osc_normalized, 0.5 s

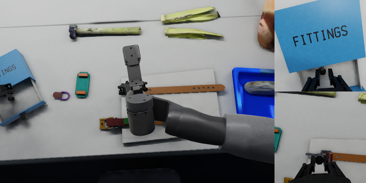R 519 8 130, 56 7 -82, 12 -99 -1, 19. L 534 450 56, 19 6 -98, 31 -95 0, 20. Camera 279 3 850, 28 -2 -96, -6 -100 0

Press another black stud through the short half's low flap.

[0.004, -0.251, -0.075, -0.003, 0.011, 0.010, 0.81, 0.020, 0.012, -0.164, -0.023, 0.052, -0.043, 1.00]
